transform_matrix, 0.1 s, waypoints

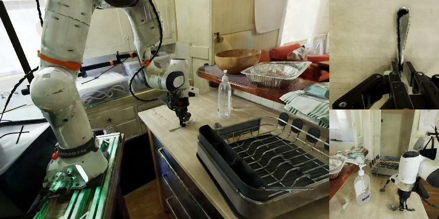R 418 273 16, -2 1 -100, -35 94 1, 18. Camera 284 -546 509, 5 90 -43, 99 -11 -11
matrix: -0.937 -0.349 -0.020 0.418 -0.349 0.937 0.008 0.273 0.016 0.014 -1.000 0.016; gripper: 0.018

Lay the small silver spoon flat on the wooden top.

matrix: -0.936 -0.351 0.003 0.419 -0.351 0.936 -0.001 0.274 -0.003 -0.002 -1.000 0.014; gripper: 0.024
